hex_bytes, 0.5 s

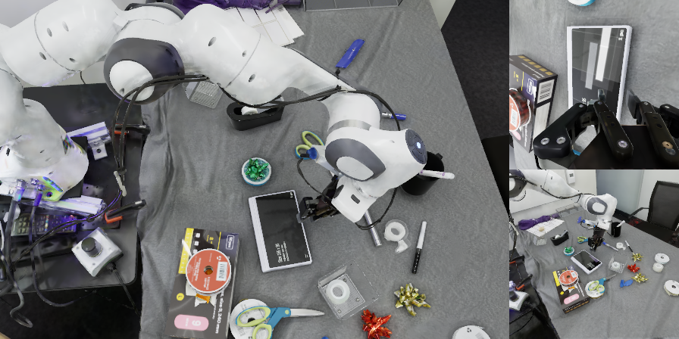R 128 981 368, -48 87 -6, 86 48 18, 35. Camera 1046, 0 89 45, 100 0 0

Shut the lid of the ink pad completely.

7FE80680380480980D9A6
